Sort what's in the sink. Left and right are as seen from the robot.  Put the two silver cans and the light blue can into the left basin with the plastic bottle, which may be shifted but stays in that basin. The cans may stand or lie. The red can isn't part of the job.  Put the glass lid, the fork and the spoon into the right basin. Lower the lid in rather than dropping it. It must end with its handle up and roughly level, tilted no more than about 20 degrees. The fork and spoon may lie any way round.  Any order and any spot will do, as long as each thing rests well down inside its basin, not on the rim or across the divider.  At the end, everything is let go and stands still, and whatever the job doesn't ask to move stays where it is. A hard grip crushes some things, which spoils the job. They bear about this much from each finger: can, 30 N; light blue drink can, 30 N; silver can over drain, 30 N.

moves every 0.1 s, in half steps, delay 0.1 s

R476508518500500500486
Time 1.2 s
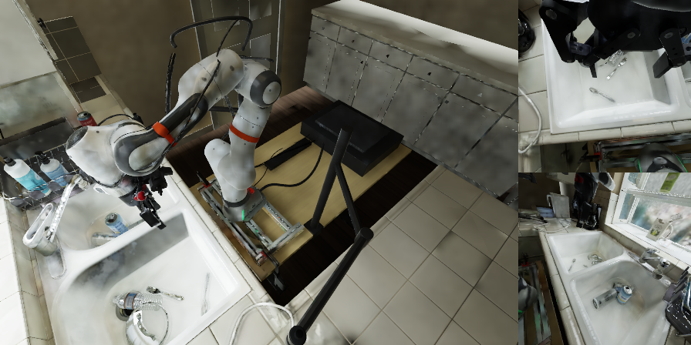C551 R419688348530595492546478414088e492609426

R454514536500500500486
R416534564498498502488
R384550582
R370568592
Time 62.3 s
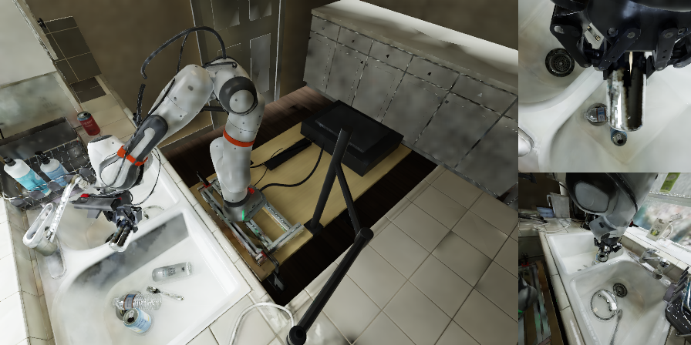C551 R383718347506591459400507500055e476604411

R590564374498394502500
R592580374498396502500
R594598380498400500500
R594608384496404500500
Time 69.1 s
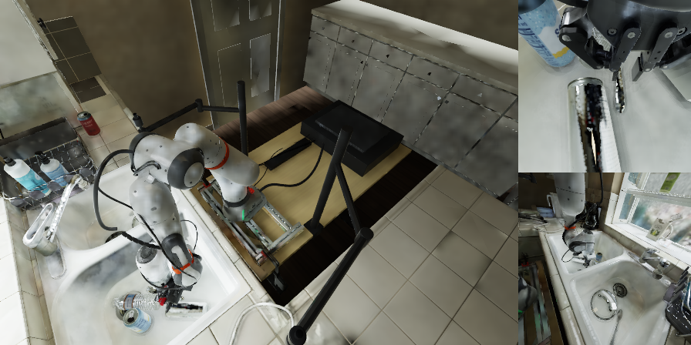C551 R405793318496600491477491403027e436629358

R490528484
R492522486
R494518488
R494516488
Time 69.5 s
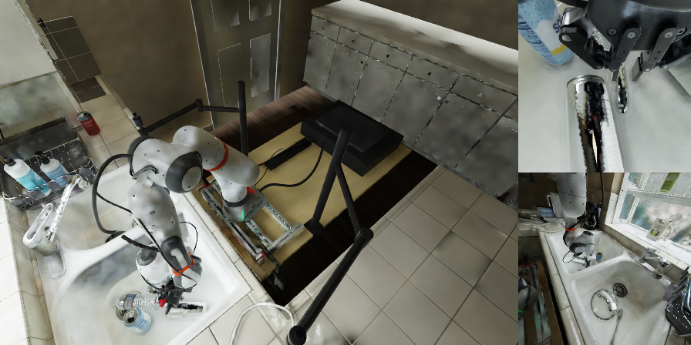C551 R405794318496600491477491403027e435630357

R494516490
R494516492
R494514494
R496508496
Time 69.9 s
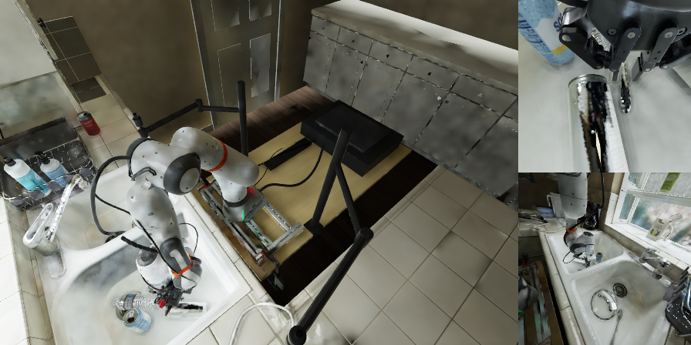C551 R404796317496599490475489404027e434631357

hold
hold
hold
hold
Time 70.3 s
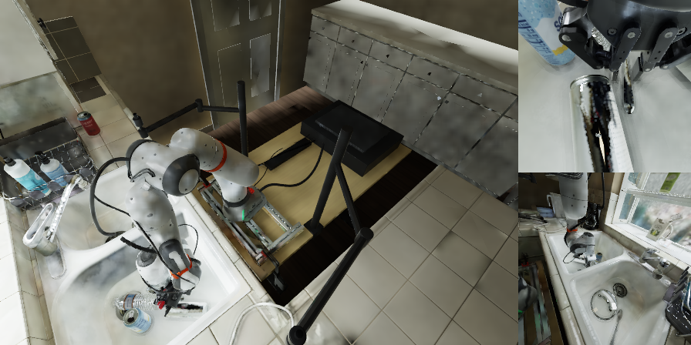C551 R404796316496599490475489404028e433632356

R502502502
R502502504
R502502504
R502502504
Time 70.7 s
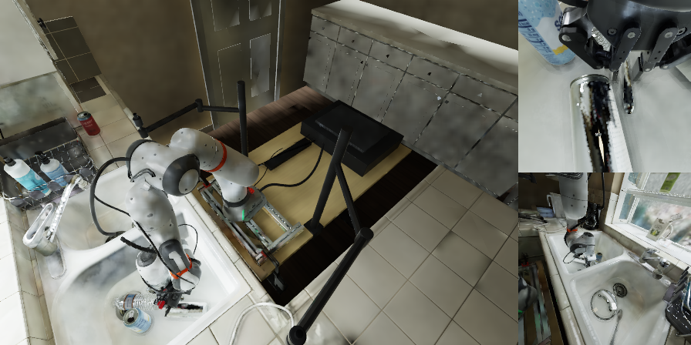C551 R404796316496599490476489404028e433632356

R502502504
R502502504
R502504504
R502504504
R502506504
R502506502
R502508502500500498473
R502510502500500498473
R500500500500500500475
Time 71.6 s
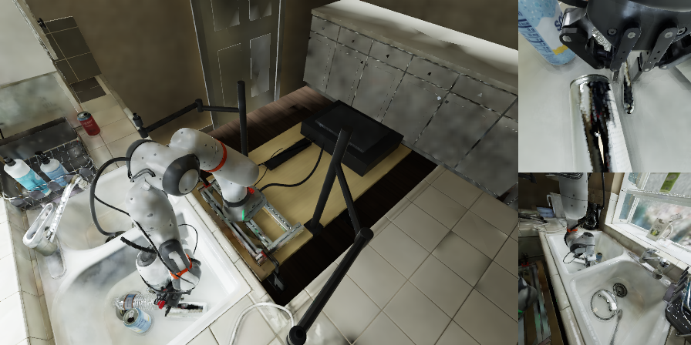C551 R404796316496599490475489404016e433632356

R500500500500500500485
R500500498500500500491
R500498498500500500492
R500500498500500500492
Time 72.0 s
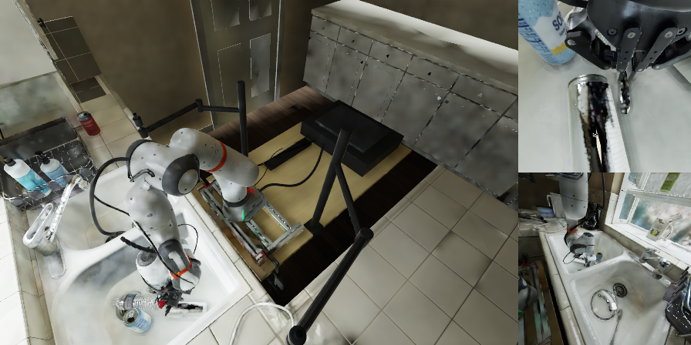C551 R404796316496599490475489404009e434631357

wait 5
R500502498
hold
R498482500
R498462504
R494424508
R490384514
R494362516
R502350520
R512382520
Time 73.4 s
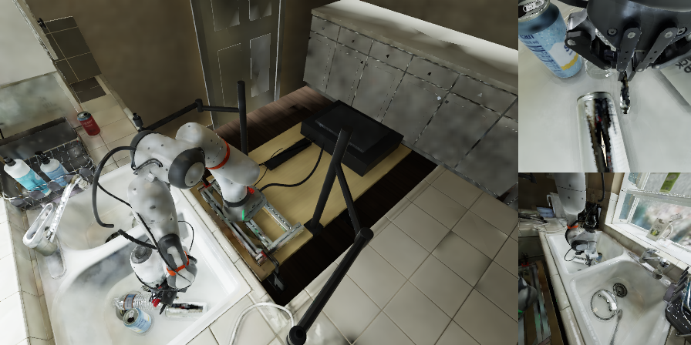C551 R400784316494599490476489404009e439625361

R520418520
R522452520
R520472520
R516478516
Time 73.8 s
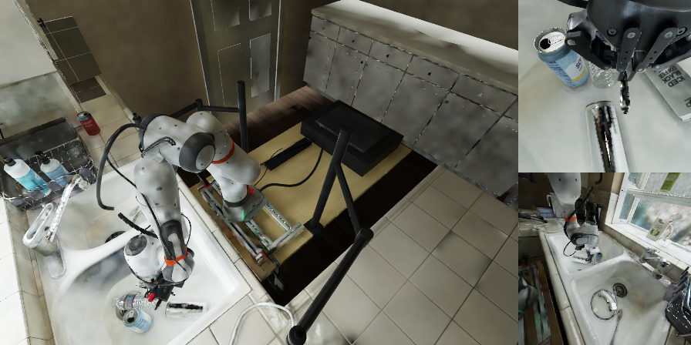C551 R400777317494599489476488404009e445618367

R512478514
R510476508
R508478506
R506484502
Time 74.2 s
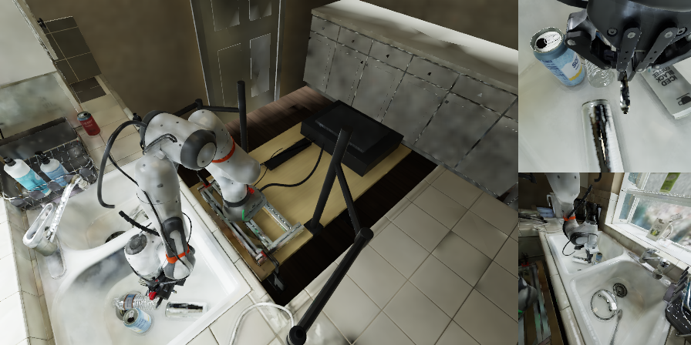C551 R402775319496599490476489404009e446617368

R502494502
R500500500
R498506500
R498506498
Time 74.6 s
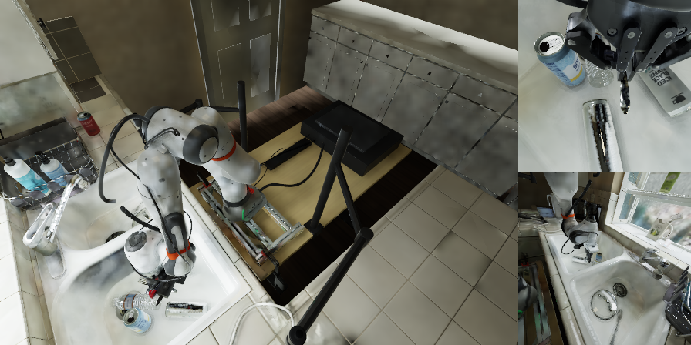C551 R402773319496599490475489404009e447616370

R496506498
R496506498
R496506498
R496506498
R496506498
R496506498
R496504496
R496502496
R496502494
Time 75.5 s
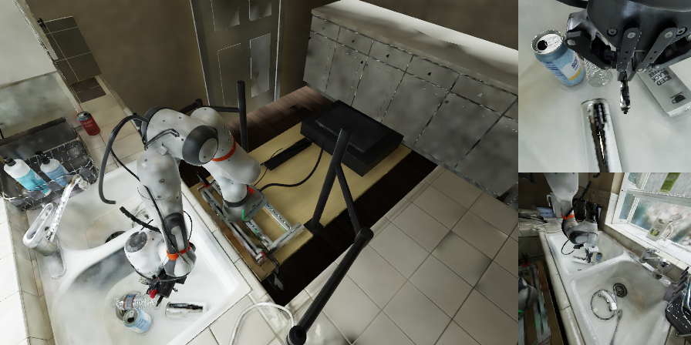C551 R403774319496599490475490404009e446616370

R496500496
hold
hold
hold
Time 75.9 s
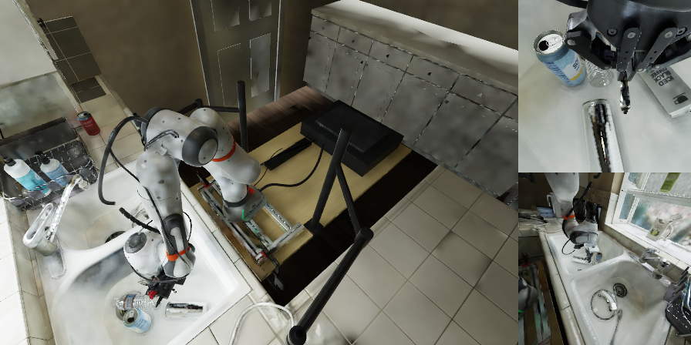C551 R402774319496599490475489404009e446616370

hold
R494466500498492500492
R488434498498486498492
R470384498496476498492
R458344500494468496492
R444318508492466494492
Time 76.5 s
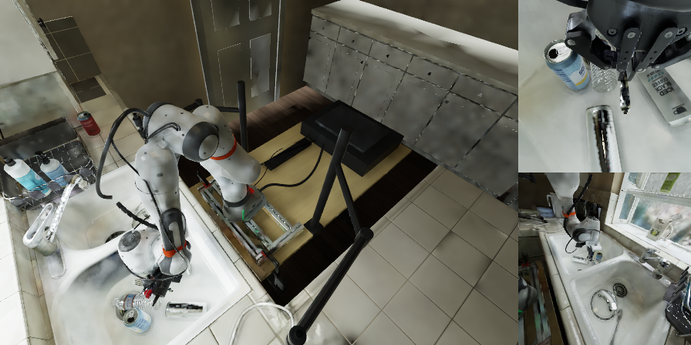C551 R397765318496599489484489402009e448613377

R436308516490466494492
R428314532490468494492
R422324544492468496492
R420340562492474496492
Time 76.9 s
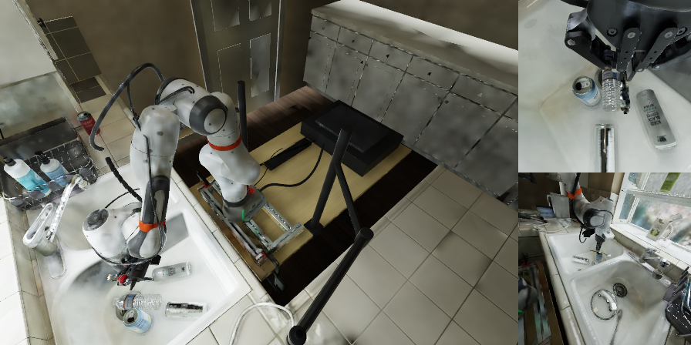C551 R384738320500599484499484401009e454606393

R418354576494478498492
R418378600494486500492
R420398618494492500492
R428434638492504502492
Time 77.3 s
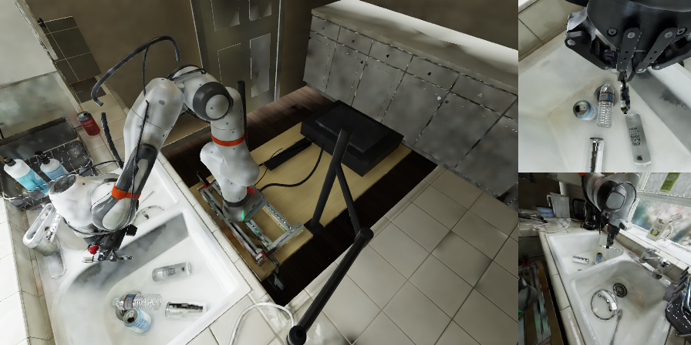C551 R368719334500598481505481402009e457604405

R436462652492512502492
R448502656494520502492
R460534656494524504492
R468568646494530504492
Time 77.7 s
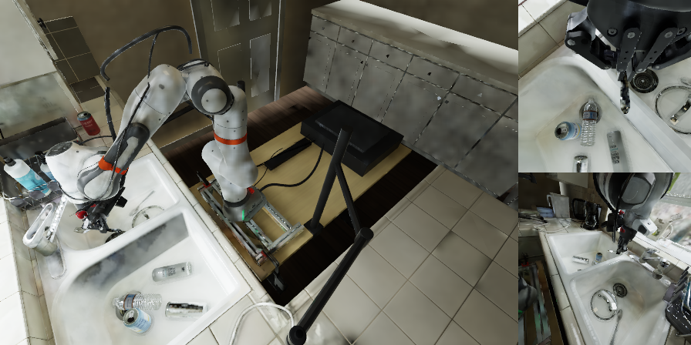C551 R356717359497598479494479402009e459604411

R468590636494534508492
R466614616494536508492
R460632602494538506492
R454642584496536504492
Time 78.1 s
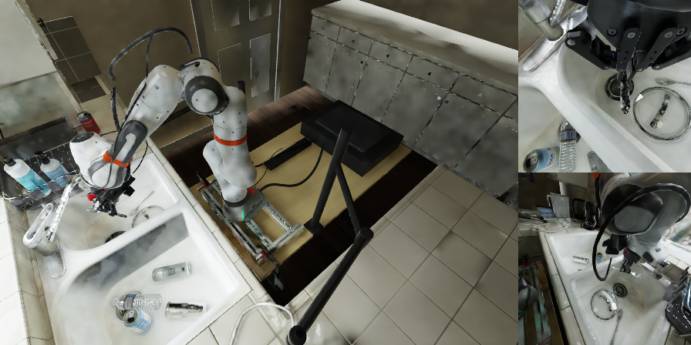C551 R351730379489597478476476406009e454605409

R446648574498534504492
R436654560500532504492
R428658550502530504492
R418660532502528502492
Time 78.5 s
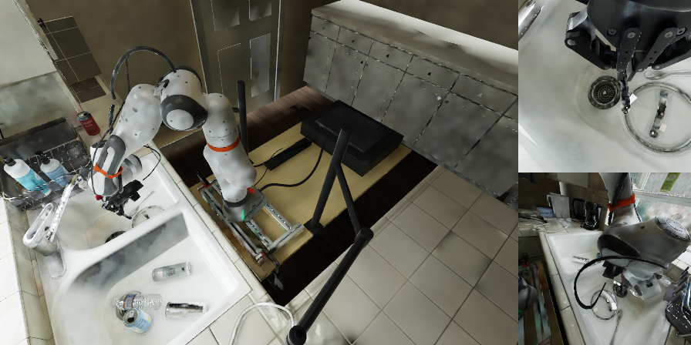C551 R345751390484596477459472413009e439611397

R412662518502526500492
R424644504500520500492
R438626498500516502492
R456596496500510502492
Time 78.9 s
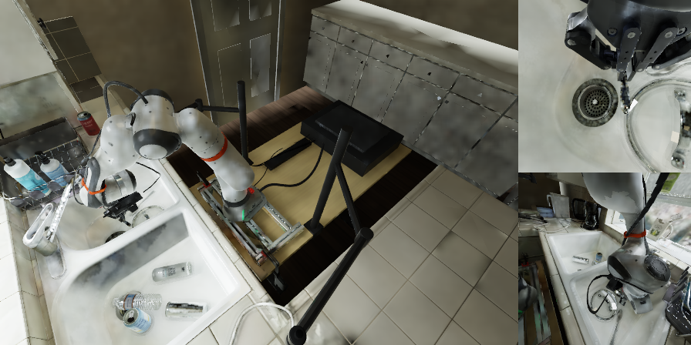C551 R336772392483596479449473418009e422623386

R470572496498506504492
R478540496498502506492
R484518496498502506492
R486504498498502506492
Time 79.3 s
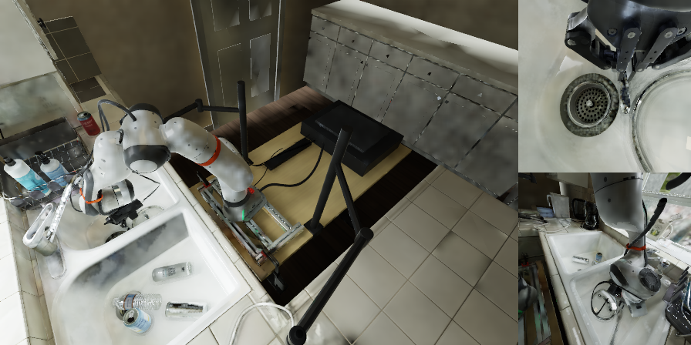C551 R334781392484596479447474419009e414630383

R490498496498502506492
R492498496
R494498496
R496500496
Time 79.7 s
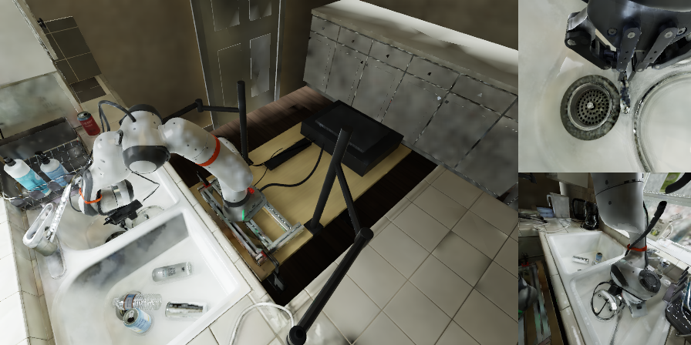C551 R333781391482596479447473420009e413631383

R498498498
hold
hold
hold
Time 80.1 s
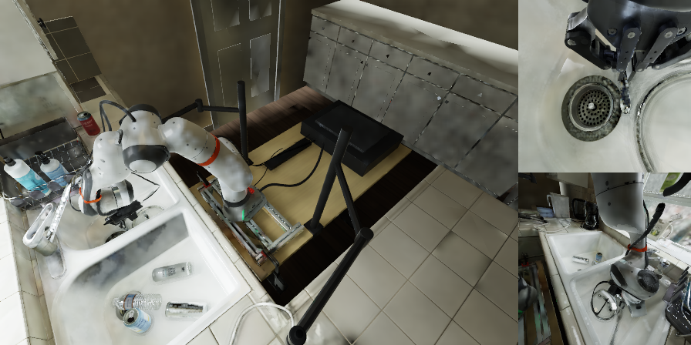C551 R333781391481596479447472420009e413631384

R500498500500500500518
R502498500500500500518
R502496500500500500517
R502496500500500500508
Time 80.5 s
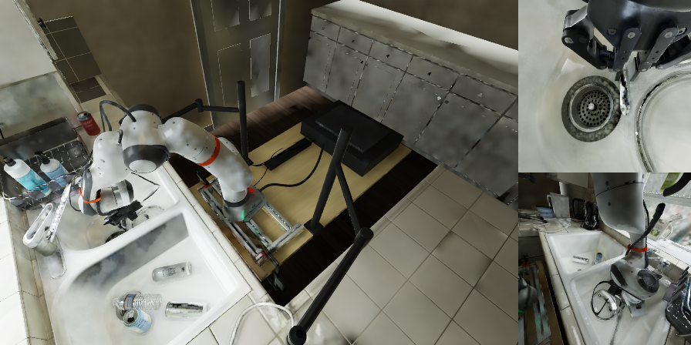C551 R332781391481596479447472420027e413631384

R506474504
R512450510
R528412516
R548382522
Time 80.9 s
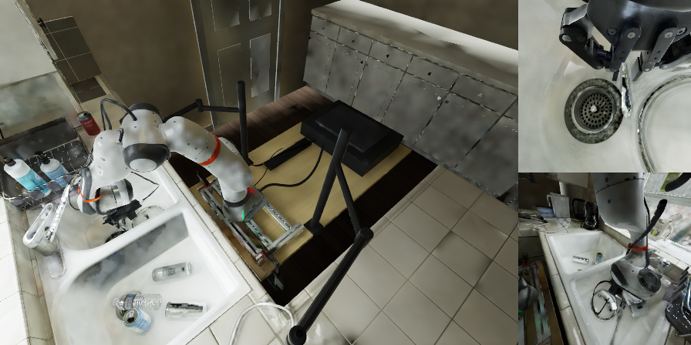C551 R331777392479596479448471420027e417627385

R564352520
R576336514498500494500
R584338508494500494500
R590350502492502492500
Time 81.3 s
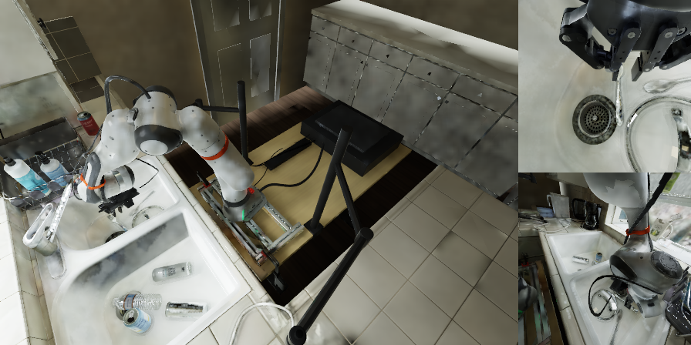C551 R334755398478596483449473418027e430616393

R592378496490502492500
R590400494492502490500
R580426492492502490500
R570444492494502492500
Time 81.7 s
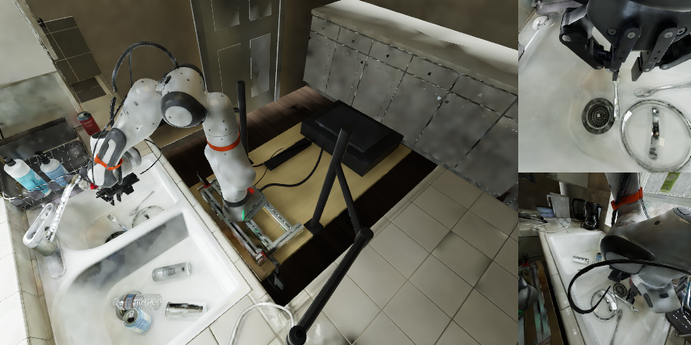C551 R342738399478596481449472419027e447607406

R554468496496502492500
R542488500498502492500
R534502500498500490500
R528508500500500490500
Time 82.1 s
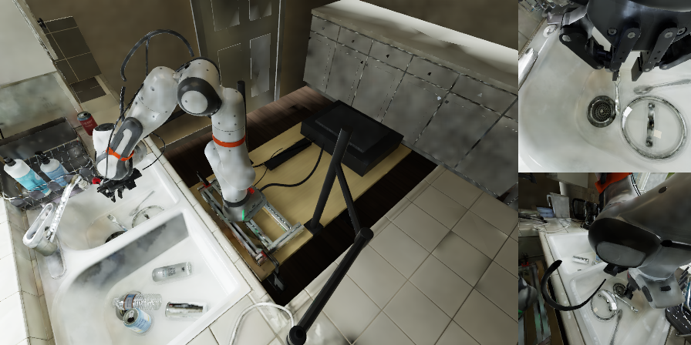C551 R345732398477595478449469420027e456605413

R526510502500500490500
R524510502502500490500
R520508504500502492500
R512504502
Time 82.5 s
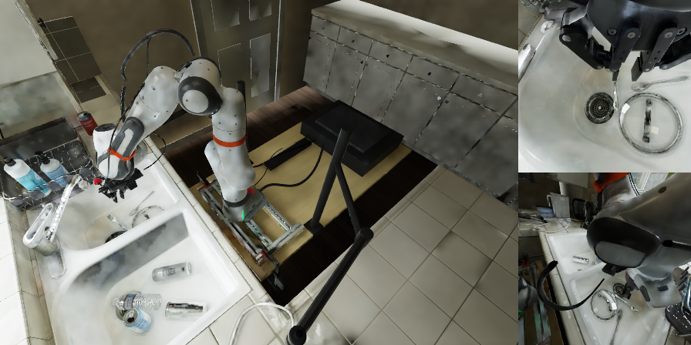C551 R348734398480596479448472420027e456605413

R506500502
hold
hold
hold
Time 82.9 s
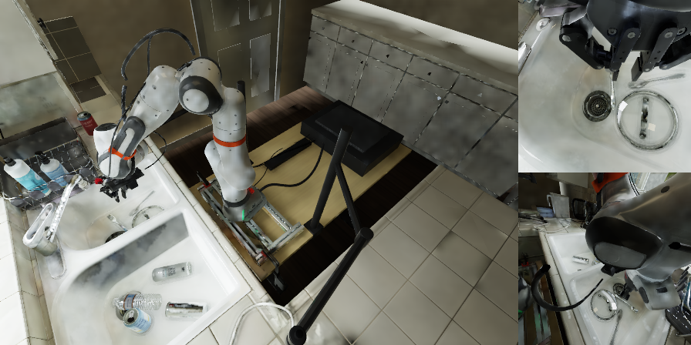C551 R349733398481596479447472420027e456605413

hold
hold
hold
hold
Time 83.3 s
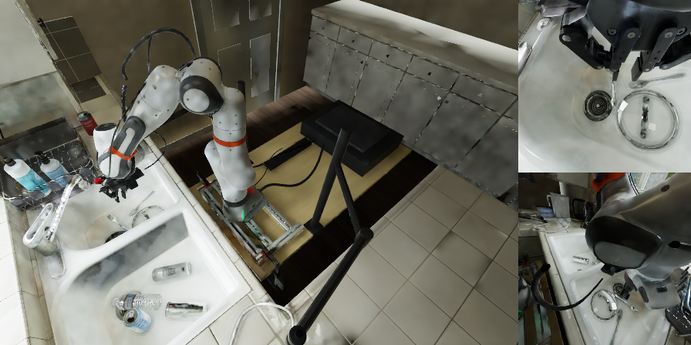C551 R349733398481596479447472420027e457605414

hold
hold
hold
hold
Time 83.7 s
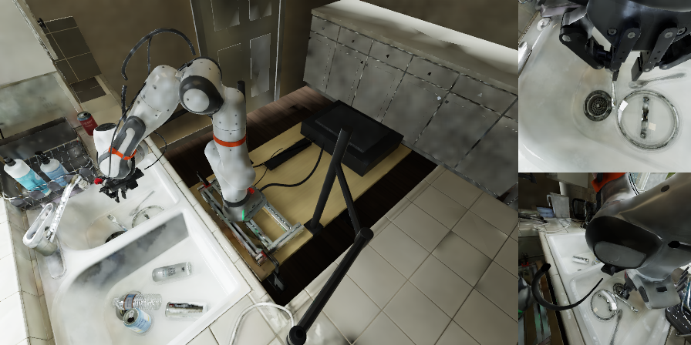C551 R349733398481596479447472420027e457605414

hold
hold
hold
hold
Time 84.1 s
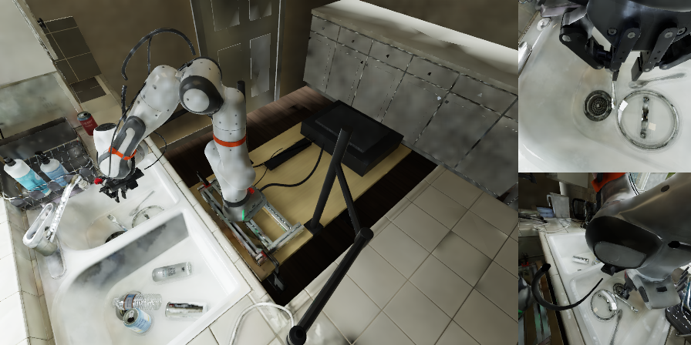C551 R349733398481596479447472420027e457605414

hold
hold
hold
hold
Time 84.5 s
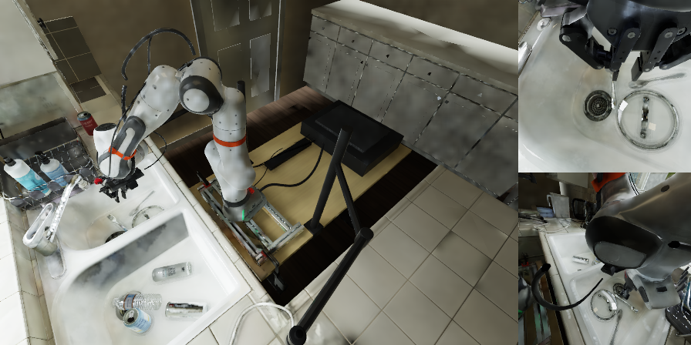C551 R349733398481596479447472420027e457605414

done
